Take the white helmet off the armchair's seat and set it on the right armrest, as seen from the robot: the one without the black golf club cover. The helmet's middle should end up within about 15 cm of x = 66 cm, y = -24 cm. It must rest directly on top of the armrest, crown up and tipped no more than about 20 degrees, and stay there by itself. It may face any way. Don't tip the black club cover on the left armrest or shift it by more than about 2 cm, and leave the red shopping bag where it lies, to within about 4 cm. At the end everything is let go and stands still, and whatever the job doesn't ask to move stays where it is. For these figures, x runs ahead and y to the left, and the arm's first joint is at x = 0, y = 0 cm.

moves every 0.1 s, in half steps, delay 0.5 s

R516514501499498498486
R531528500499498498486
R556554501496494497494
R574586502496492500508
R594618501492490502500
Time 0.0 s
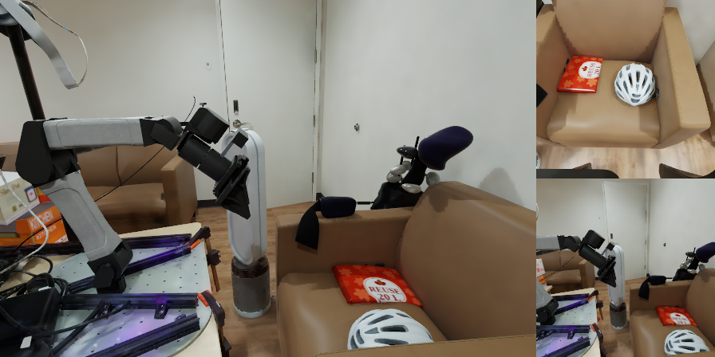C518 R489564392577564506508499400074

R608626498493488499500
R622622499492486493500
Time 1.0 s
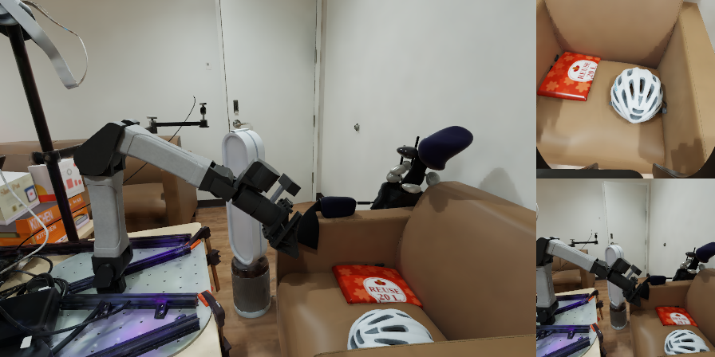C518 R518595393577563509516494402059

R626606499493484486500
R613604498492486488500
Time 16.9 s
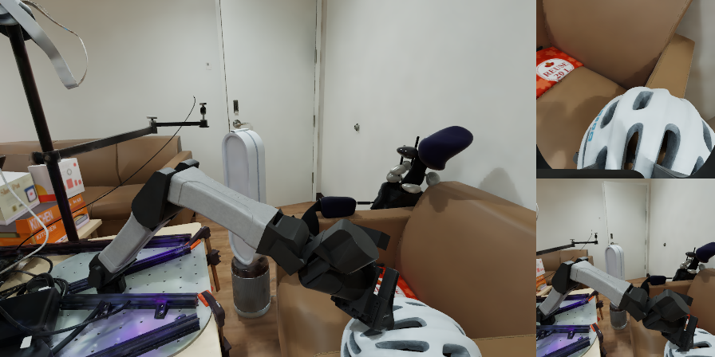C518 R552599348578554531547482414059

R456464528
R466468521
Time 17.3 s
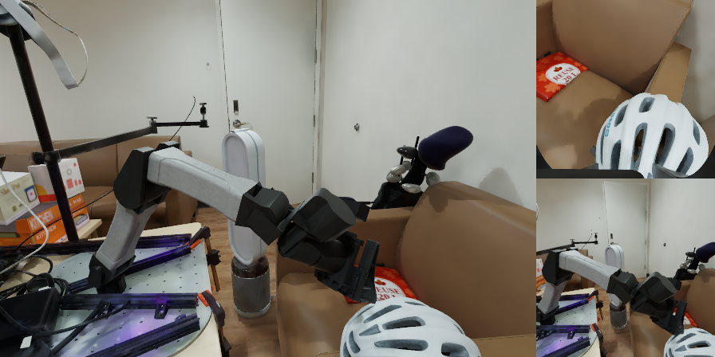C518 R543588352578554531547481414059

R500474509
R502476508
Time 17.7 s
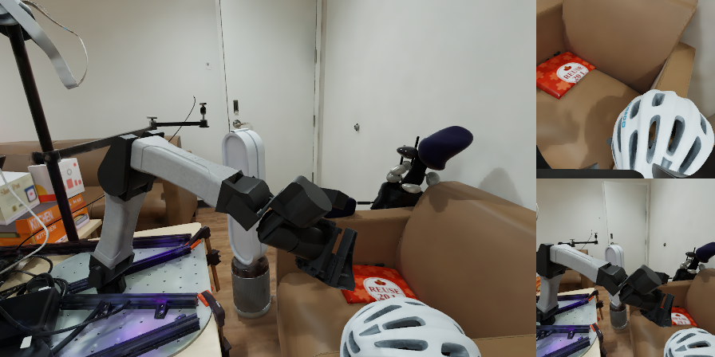C518 R535585355577555531548482414059

R502478508
R501482506
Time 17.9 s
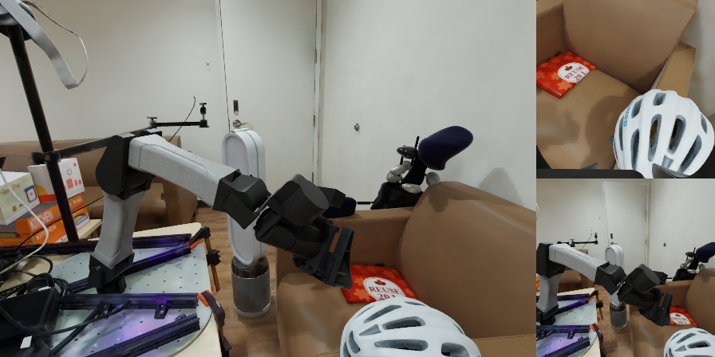C518 R535584355577555531548482414059

R501492502
hold
hold
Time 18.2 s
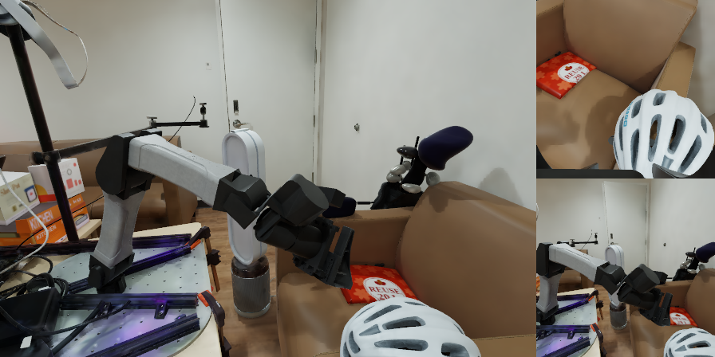C518 R535584356578555531547482414059

hold
hold
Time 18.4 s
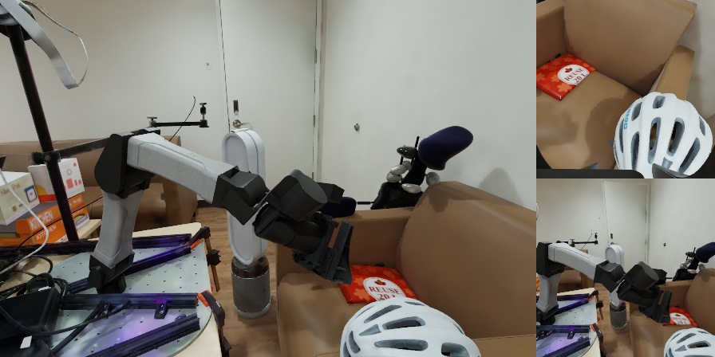C518 R535582357578554531547481414059

hold
hold
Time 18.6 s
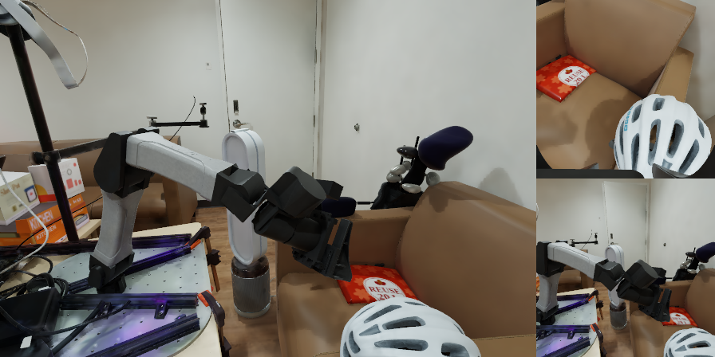C518 R535581357578554531547481414059

hold
hold
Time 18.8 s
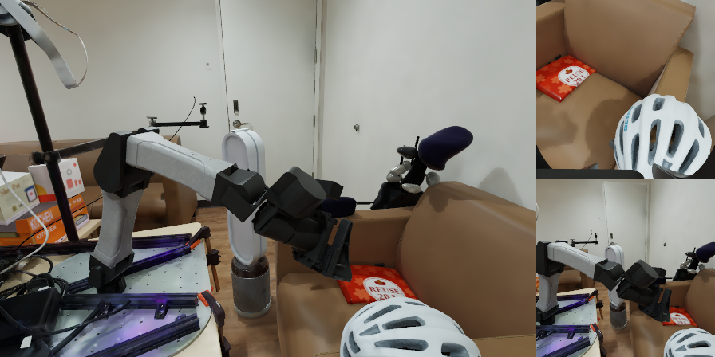C518 R535581357578554531547481414059

hold
hold
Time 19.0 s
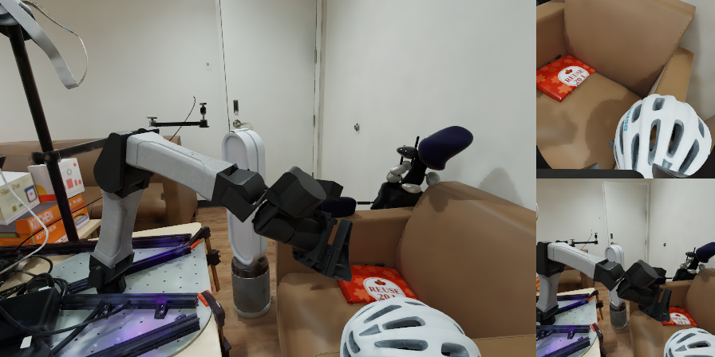C518 R535581357578554531547481414059

hold
hold
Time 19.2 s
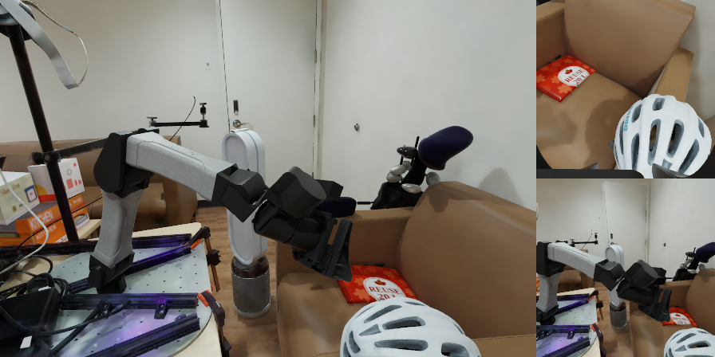C518 R535581357578554531547481414059

hold
hold
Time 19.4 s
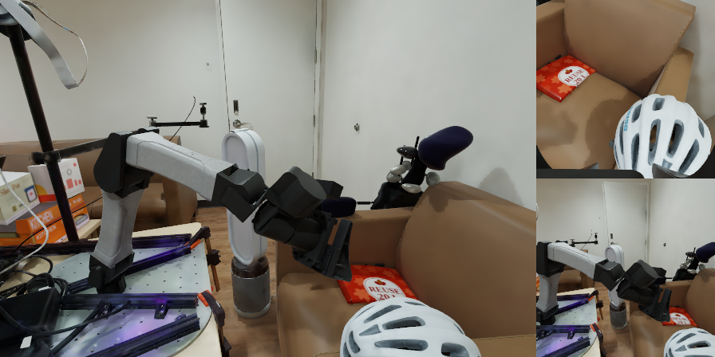C518 R535581357578554531547481414059

done
